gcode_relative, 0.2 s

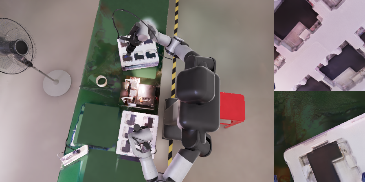R 464 -400 195, 48 12 -87, -10 -98 -19, 93. L 294 216 197, 0 -1 -100, 73 69 -1, 102. Camera 306 220 1379, 3 -26 -97, -99 -13 0

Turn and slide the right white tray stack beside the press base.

T1 G91 G1 X-16.7 Y-16.6 Z-4.5 A0.8 B6.0 C-4.3 S89.0
T2 G91 G1 X0.0 Y0.0 Z0.0 A0.0 B0.0 C0.0 S103.4
